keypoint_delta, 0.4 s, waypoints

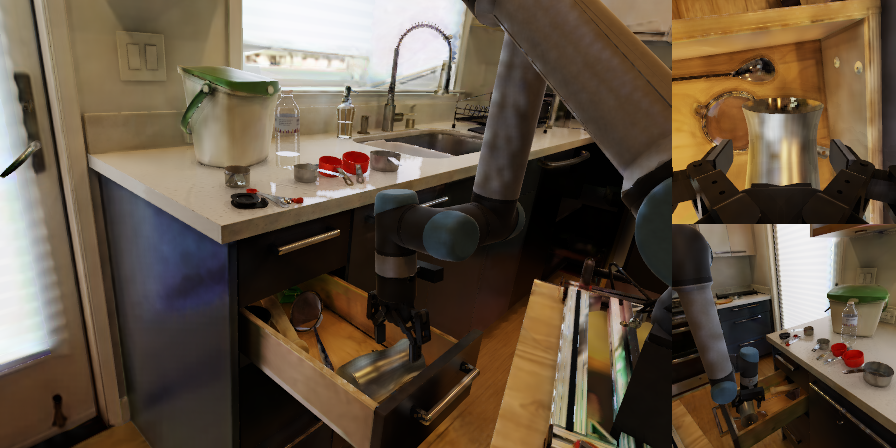R 152 509 698, 11 98 -14, 58 -17 -79, 85. Camera 280, 2 35 94, 100 -7 0

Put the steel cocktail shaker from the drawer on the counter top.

R503513500499499499499500499
